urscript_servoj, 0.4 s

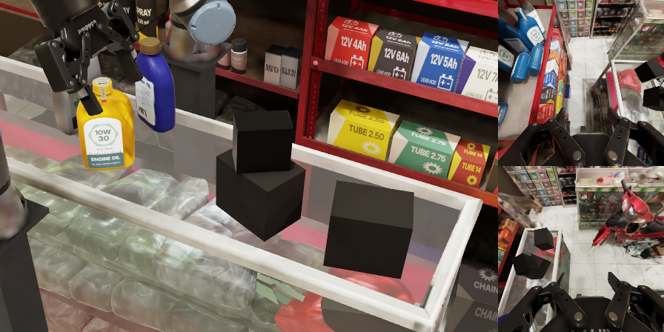R joints -72 -54 -111 -78 82 15, 379 -449 431, 47 0 -88, 1 -100 0, 87. L joints -45 -53 -111 -86 70 41, 374 445 415, 46 -3 -89, 0 -100 3, 88. Camera 838 -1043 894, -33 72 -61, 90 44 3
servoj([-1.2615, -0.9492, -1.9344, -1.3540, 1.4312, 0.2602]) # right
rq_move(0) # right
servoj([-0.7830, -0.9278, -1.9458, -1.5043, 1.2219, 0.7156]) # left
rq_move(0) # left

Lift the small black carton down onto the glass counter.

servoj([-0.8866, -1.0063, -1.8977, -1.5028, 1.2443, 0.5750]) # left
